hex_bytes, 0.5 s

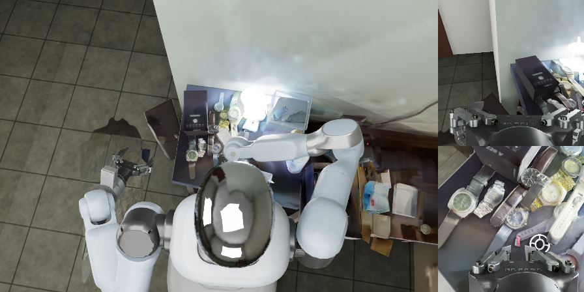R 23 1400 408, -15 97 20, 82 1 57, 22. L -290 1191 362, 26 61 75, 95 0 -32, 103. Camera 1590, 0 95 31, 100 0 0

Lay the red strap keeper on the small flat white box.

7FF802885800800800C5D800800800800800800000
